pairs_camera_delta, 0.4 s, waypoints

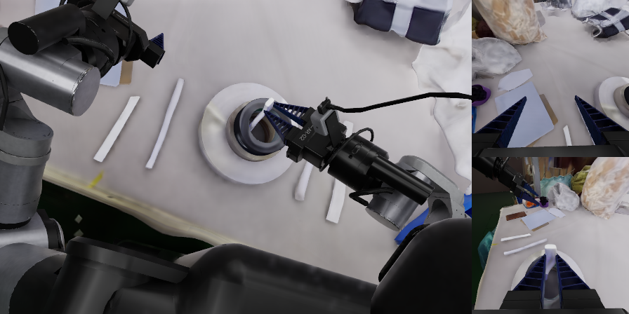R 70 -96 731, -77 -56 29, 63 -72 27, 21. L -182 -254 672, 23 -57 79, 81 56 17, 103. Camera 849, 29 -14 -95

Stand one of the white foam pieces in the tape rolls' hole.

R: position x=-7 y=+4 z=+18 rotation rx=+0.1 ry=-0.3 rz=+0.5 grip=-7
